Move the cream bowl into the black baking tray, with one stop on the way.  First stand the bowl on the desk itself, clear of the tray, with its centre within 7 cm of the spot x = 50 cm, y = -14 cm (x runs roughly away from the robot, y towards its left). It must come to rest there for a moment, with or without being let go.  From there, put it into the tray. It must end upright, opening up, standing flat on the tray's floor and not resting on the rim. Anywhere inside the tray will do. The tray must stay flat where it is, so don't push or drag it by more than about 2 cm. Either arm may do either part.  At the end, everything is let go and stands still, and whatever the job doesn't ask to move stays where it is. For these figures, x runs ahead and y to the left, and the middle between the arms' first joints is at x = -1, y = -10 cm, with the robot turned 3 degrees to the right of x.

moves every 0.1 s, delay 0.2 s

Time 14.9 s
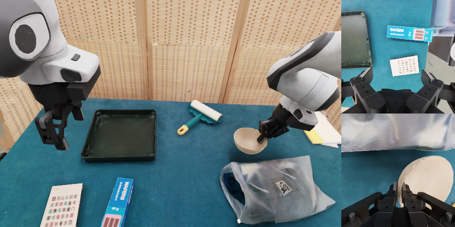C541 R591649385466594495407466484006e579522297 L447591335499600503495503400085e440509215

hold
hold
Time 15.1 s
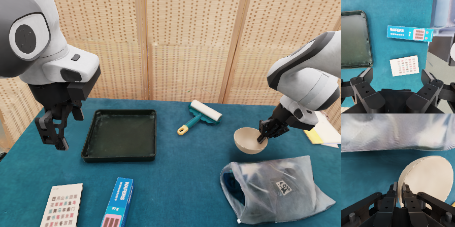C541 R591649385466594495407466484006e579522296 L447591335499600503495503400085e440509215

R490494498
R481488496
R470485493500501500494
R467488492
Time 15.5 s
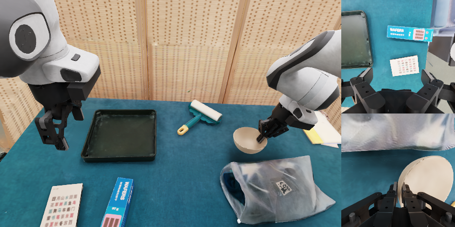C541 R589648385466594494407465484006e579521296 L447591335499600503495503400085e440509215

R467491492500502500494
R466495493
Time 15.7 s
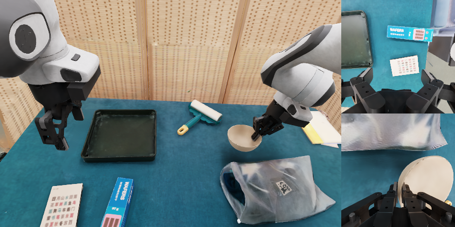C541 R582644384466594494407465485006e576518293 L447591335499600503495503400085e440509215

R466498493501502500494
R466501493
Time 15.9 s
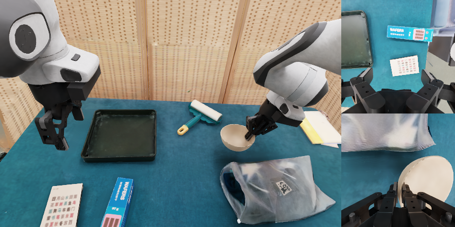C541 R573642382466594494407465486006e573516290 L447591335499600503495503400085e440509215

R478501495
R477499496500502500494
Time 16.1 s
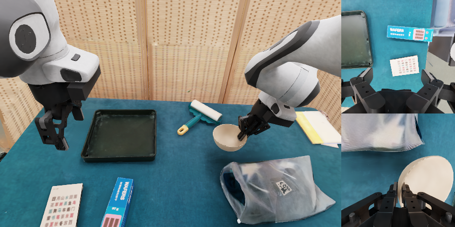C541 R566643381466594495407466487006e571515289 L447591335499600503495503400085e440509215

R473500495
R463501492501502500494
